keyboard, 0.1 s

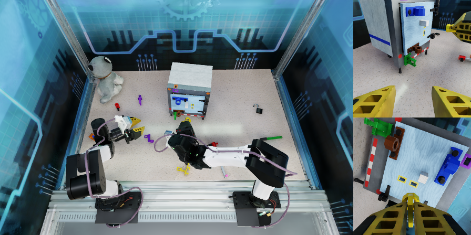R 38 815 458, 4 23 97, -32 -92 23, 4. L -179 835 459, 84 14 52, 52 -1 -85, 38. Camera 984, -1 86 51, 100 1 0

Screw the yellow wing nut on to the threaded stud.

R> a2 r3 w7 i2 x4 L> x1
